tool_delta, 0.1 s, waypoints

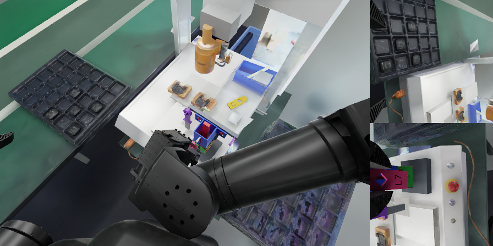R 13 524 173, 27 89 37, -79 -1 61, 33. L -512 507 247, 56 58 59, 73 -1 -69, 94. Camera 711, 0 90 44, 100 0 0

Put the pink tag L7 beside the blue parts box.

R518544491458515496490
